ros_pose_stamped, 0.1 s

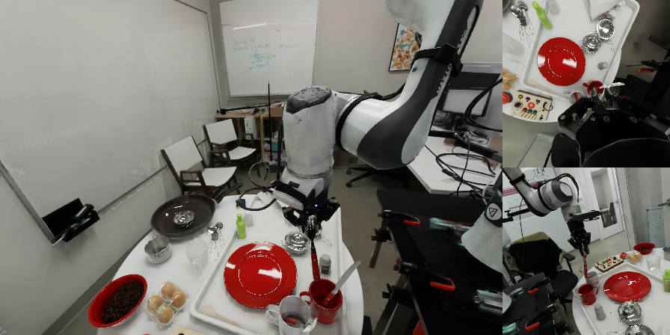R 421 50 291, -5 -20 -98, -93 -34 12, 24. Camera 424 463 669, 29 -85 -44, -95 -29 -8
pose: {position: {x: 0.4212, y: 0.0504, z: 0.2908}, orientation: {x: 0.817, y: -0.566, z: 0.038, w: 0.098}}
gripper: {position: 0.0241}

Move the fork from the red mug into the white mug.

pose: {position: {x: 0.4240, y: 0.0736, z: 0.3082}, orientation: {x: 0.738, y: -0.656, z: 0.060, w: 0.145}}
gripper: {position: 0.0000}
